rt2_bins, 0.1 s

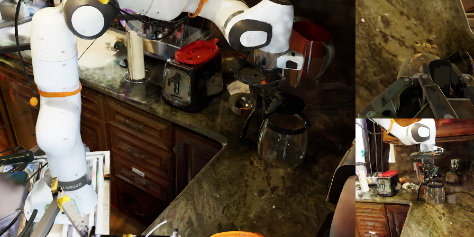R 581 22 212, -1 -1 -100, -34 94 0, 31. Camera 202 -937 902, 10 81 -58, 99 -13 0

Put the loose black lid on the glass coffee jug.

0 128 127 128 128 128 129 255
